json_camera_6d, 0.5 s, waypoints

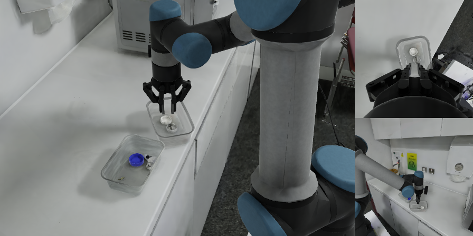R -27 -31 1137, 1 77 64, 100 -6 6, 20. Camera 786, 0 -77 -64
{"arm": {"position": [-0.027, -0.031, 1.137], "rotation": [-0.079, -0.633, 0.770, 0.997, -0.056, 0.056], "gripper": 0.020}}

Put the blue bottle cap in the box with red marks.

{"arm": {"position": [-0.065, -0.004, 1.071], "rotation": [0.594, -0.513, 0.620, 0.805, 0.372, -0.463], "gripper": 0.019}}
